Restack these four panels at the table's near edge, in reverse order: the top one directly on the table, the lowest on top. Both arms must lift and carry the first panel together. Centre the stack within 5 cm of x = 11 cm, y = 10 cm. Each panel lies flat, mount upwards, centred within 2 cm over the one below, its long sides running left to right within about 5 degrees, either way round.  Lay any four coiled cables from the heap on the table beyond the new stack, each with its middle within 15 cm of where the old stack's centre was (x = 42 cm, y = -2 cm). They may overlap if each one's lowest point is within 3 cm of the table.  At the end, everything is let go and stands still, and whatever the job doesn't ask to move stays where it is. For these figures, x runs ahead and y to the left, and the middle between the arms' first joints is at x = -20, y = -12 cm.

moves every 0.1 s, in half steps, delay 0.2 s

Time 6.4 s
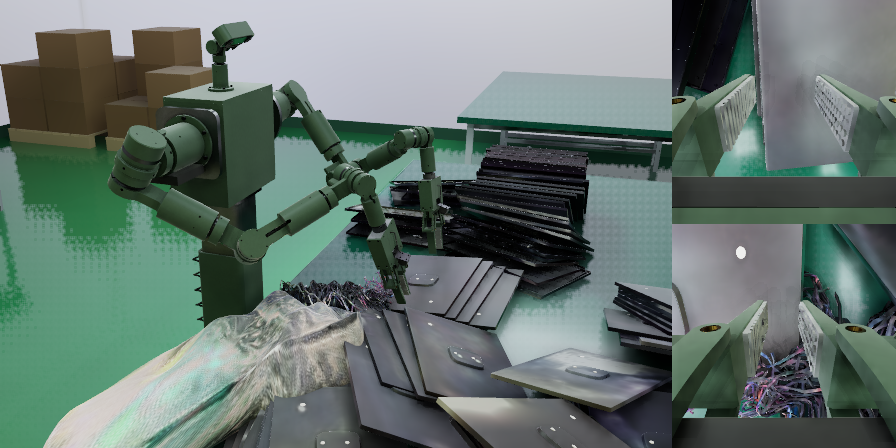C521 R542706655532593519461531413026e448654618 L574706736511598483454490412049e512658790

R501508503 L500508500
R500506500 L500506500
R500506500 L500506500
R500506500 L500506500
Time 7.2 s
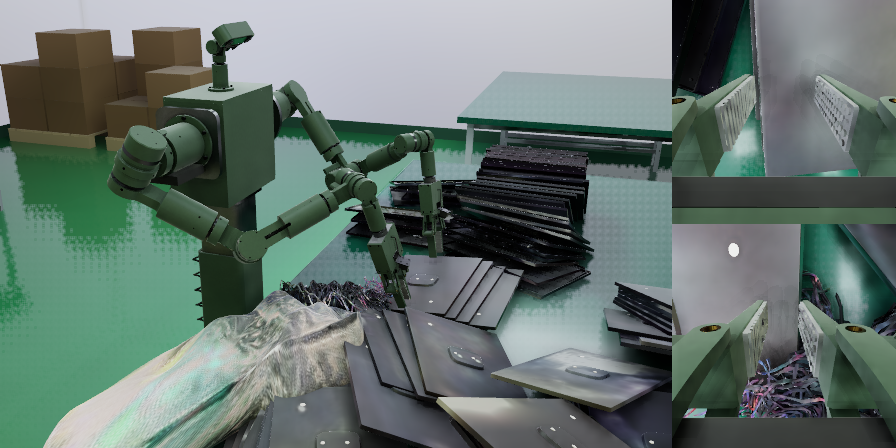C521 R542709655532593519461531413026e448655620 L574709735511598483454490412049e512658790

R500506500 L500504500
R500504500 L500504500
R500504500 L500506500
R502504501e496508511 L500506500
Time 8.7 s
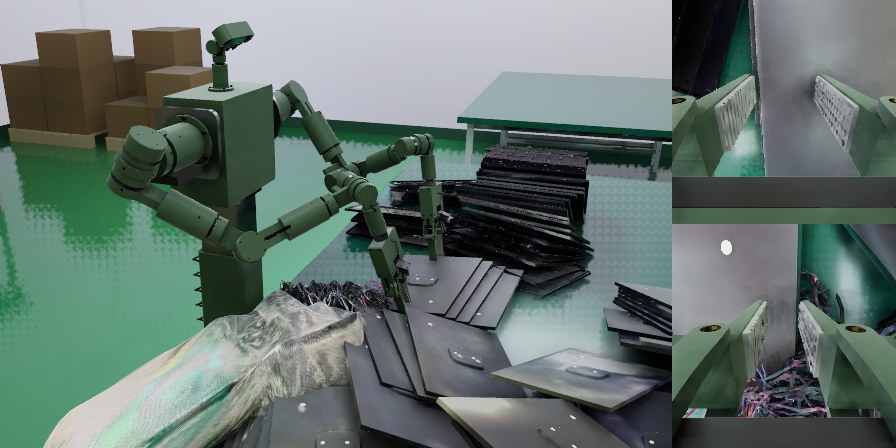C521 R543712655532593519461531413026e447656621 L574712735511598483454490412049e511659791

R500504500 L500504500
R500504500 L502504501
R500504500 L502504501
R500504500 L500504500
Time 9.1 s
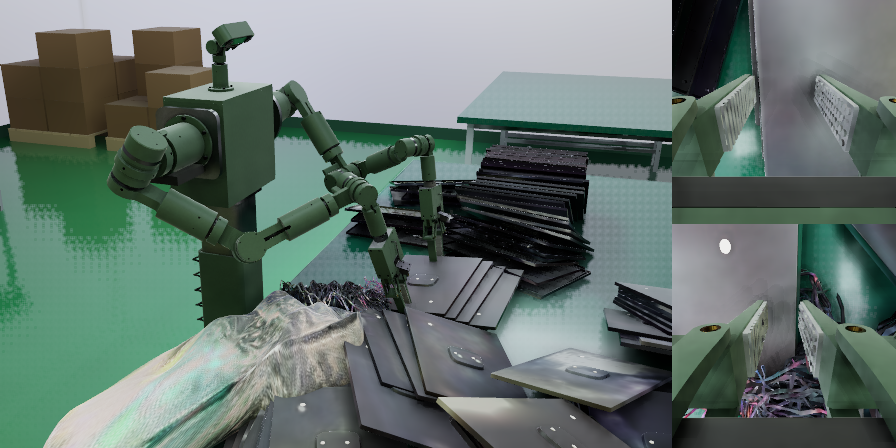C521 R543712655532593519461531413026e447657622 L575712735511598483454490412049e511659791

R503504499
R503504499 L501504498
R500504500 L501504498
hold
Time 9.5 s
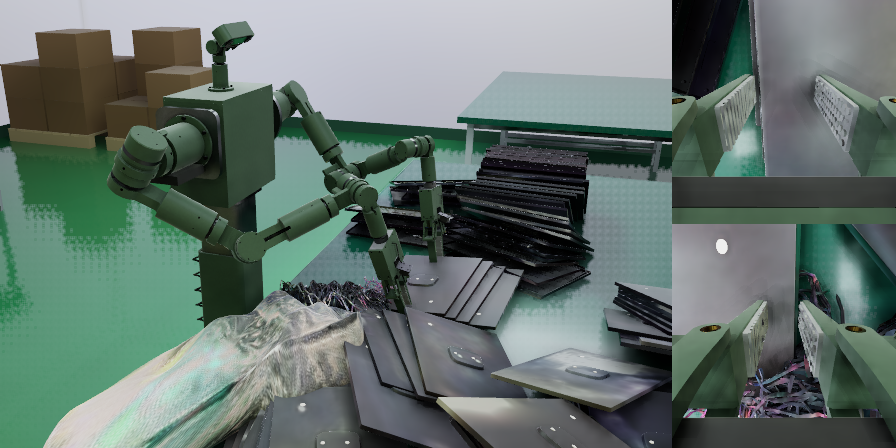C521 R543713655532593519461531413026e447657622 L575713735511598483454490412049e511660791

R500504500 L500504500
R502504501e497506510 L500504500
R502504501e496506511 L500504500
R500500500 L500500500
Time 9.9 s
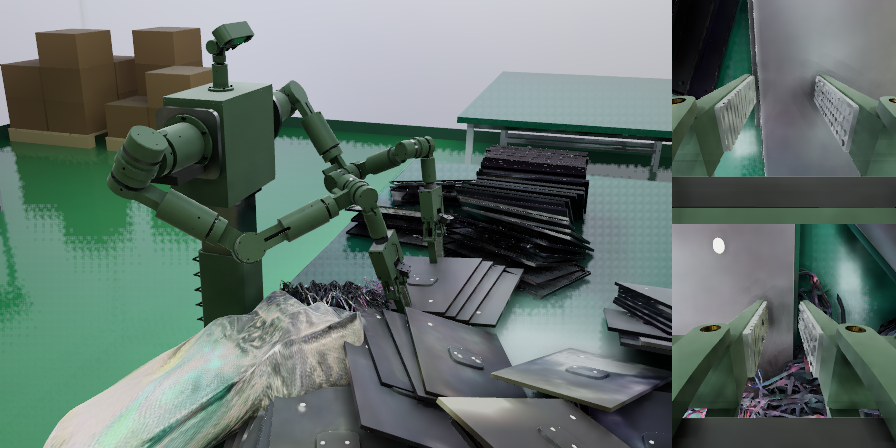C521 R543714655532593519461531413026e447657622 L575714735511598483454490412049e511660791

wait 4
R500502500
R500504500
R500500500
hold
hold
hold
R499496502 L498496499
R498494503 L497494498
R501496505 L498496496
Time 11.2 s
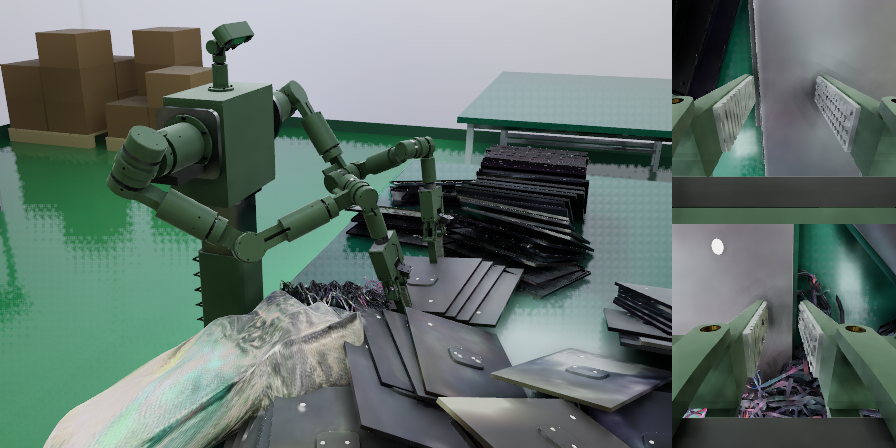C521 R543713655531593519461531413026e447657623 L575714735511598483454490412050e511660791

R505500508 L497498493
R505500508 L496500491
R505498510 L496500491
R505488515500498496500 L498484499499500497500
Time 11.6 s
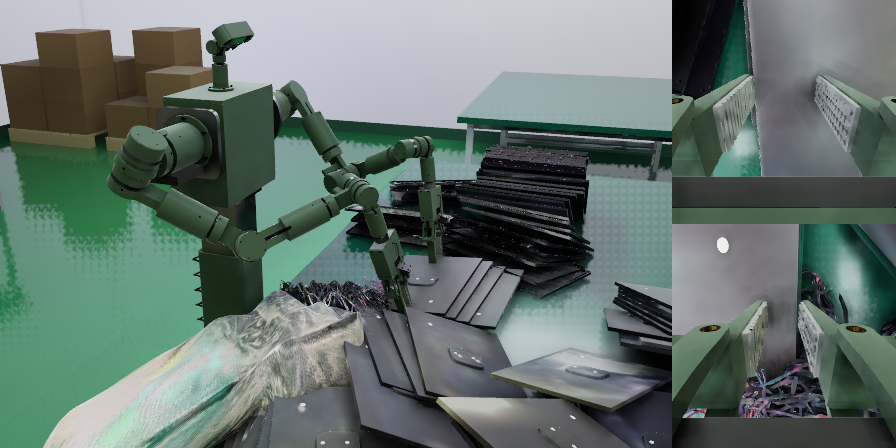C521 R543713656531593519461531413027e447657624 L574713735512598484454491412050e511660791

R506478518502498492500 L500468507500500496500
R513482517503500495500 L508474510
R522490518504500498500 L517484510499500497500
R525492520504498498500 L518486513502498497500
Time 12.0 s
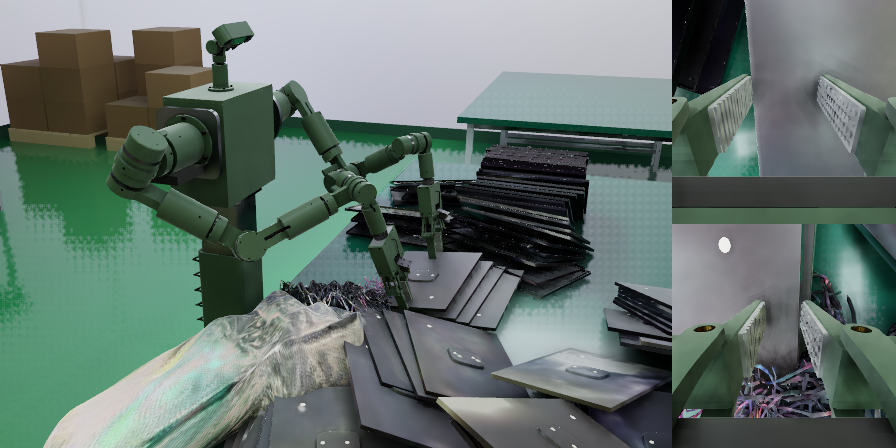C521 R545711658534592519462532413029e447656625 L575709736514598485455492411053e511659791

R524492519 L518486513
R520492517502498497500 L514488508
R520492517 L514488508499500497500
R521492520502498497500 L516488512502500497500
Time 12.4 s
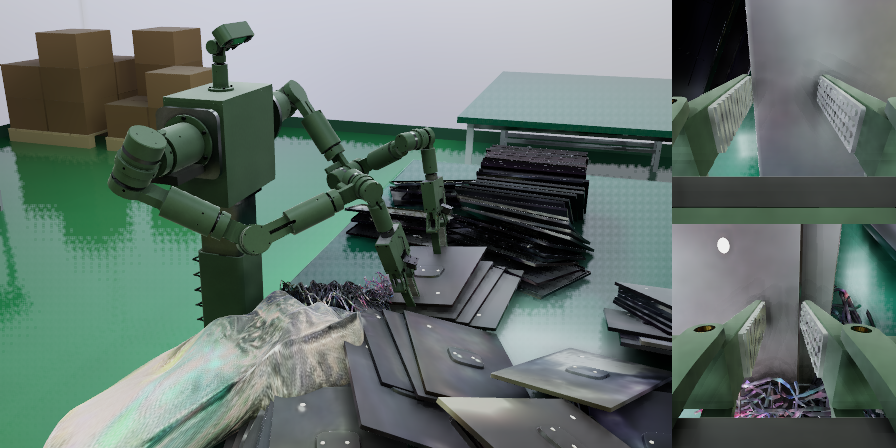C521 R550710661535591521463534413029e450653626 L579706739515598486456494411053e513657792

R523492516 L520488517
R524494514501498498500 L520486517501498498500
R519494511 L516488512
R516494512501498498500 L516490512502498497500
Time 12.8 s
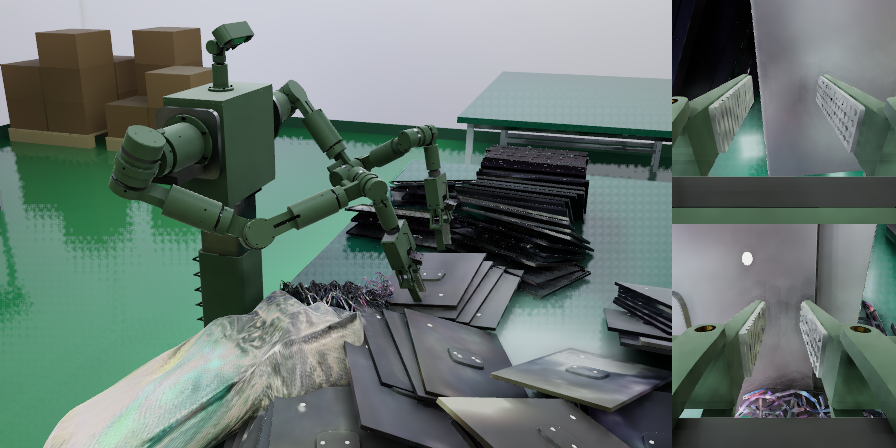C521 R555708665537590523465536413029e452649628 L582704742517598487456495410053e515655793

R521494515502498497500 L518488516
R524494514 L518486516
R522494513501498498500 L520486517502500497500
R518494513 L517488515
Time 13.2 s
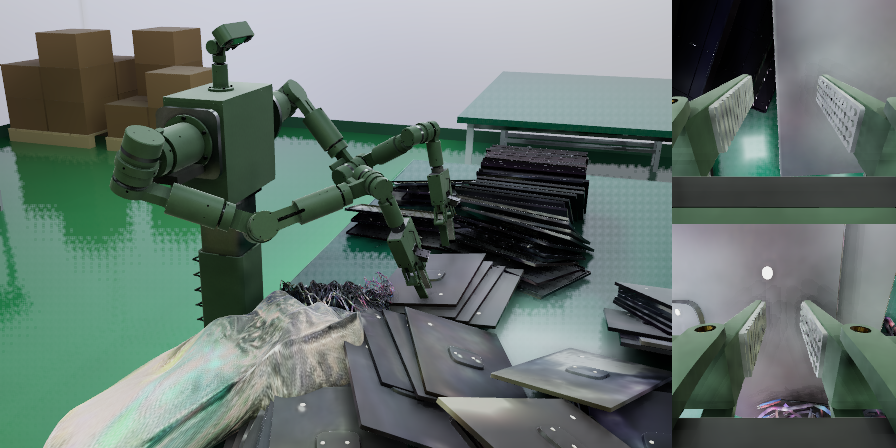C521 R559707668538589524466537414028e454645630 L586702745518598488457497410053e517654794

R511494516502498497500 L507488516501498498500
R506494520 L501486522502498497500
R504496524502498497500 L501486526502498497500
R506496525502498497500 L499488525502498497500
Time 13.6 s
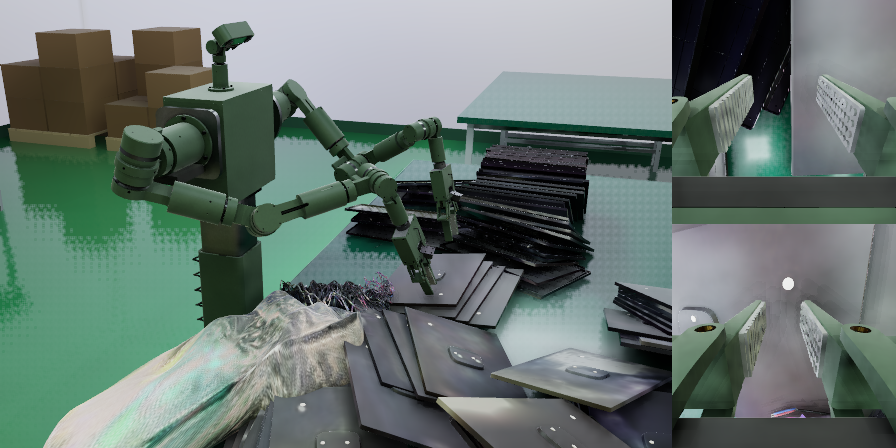C521 R562706671539588526468539414028e455643632 L588699749521597489458499409053e518653795

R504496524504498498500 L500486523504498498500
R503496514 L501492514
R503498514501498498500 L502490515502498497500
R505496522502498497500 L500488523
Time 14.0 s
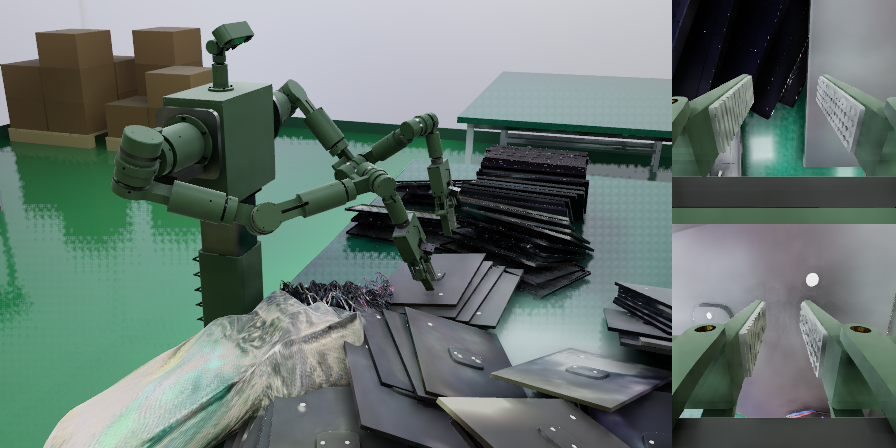C521 R563705676541587528470542414028e455642634 L587696753522597491459502409053e518654797

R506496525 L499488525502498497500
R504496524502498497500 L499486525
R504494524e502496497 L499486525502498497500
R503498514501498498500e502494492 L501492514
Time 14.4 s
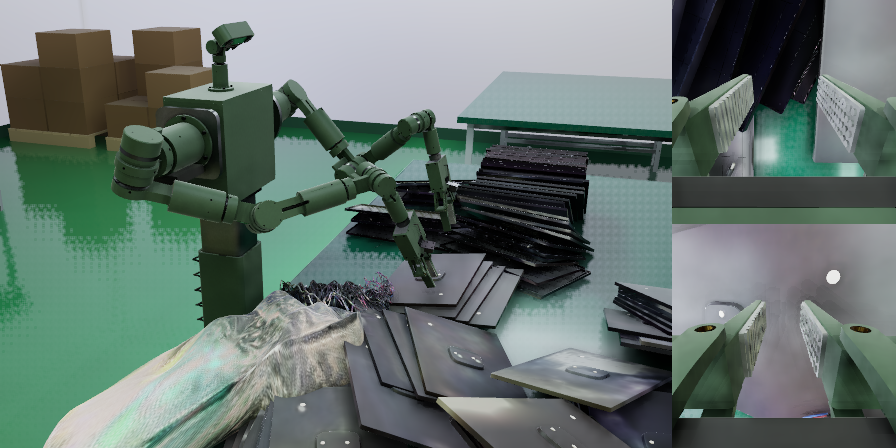C521 R564704681542586530472544414028e456642635 L587694758525597493460504408053e518655799

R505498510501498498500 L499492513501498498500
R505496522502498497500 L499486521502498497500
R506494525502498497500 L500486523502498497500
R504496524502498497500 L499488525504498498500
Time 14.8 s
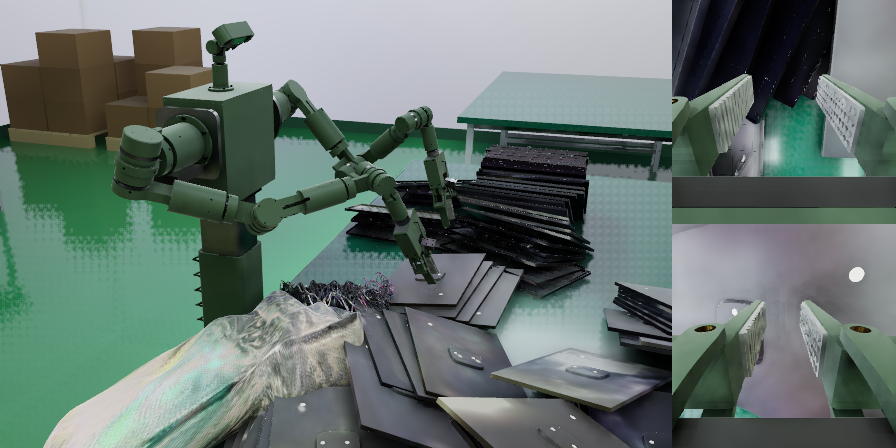C521 R565703685543584532474545415028e456641636 L587691762527596495461506408053e518655801

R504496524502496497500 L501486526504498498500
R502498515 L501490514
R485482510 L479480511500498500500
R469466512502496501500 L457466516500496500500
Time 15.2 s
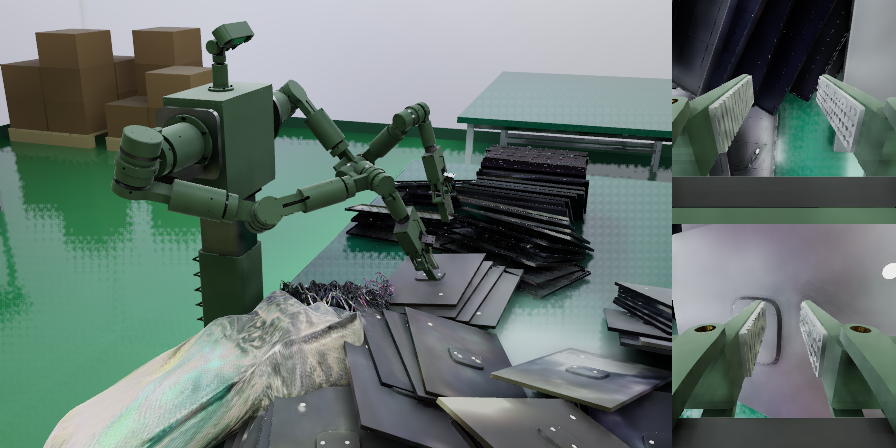C521 R566703689544583534476547415028e455641637 L587689767529596497463508408053e518655802

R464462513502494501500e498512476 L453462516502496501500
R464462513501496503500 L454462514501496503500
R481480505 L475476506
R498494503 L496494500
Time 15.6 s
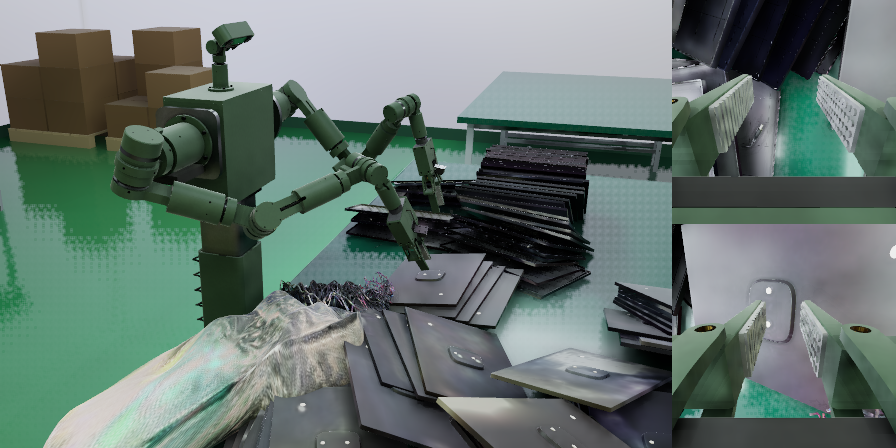C521 R558695692542584535478547415028e455643634 L577681770527596499466509407053e518655801

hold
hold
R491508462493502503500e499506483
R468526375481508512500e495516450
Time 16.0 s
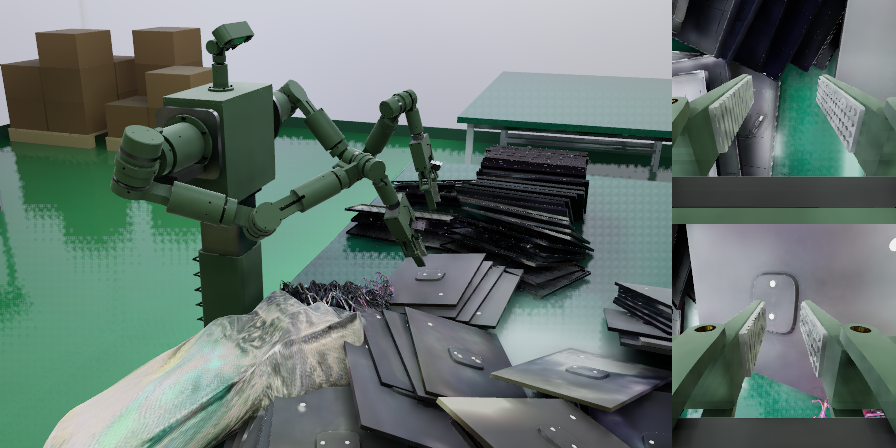C521 R558694692542584536478547415028e455644631 L576680770527596499466508406053e518655801

R447534316474514519500e491520429
R454524348479512515500e491514441
R481508435491506506500e497506475
R497502489
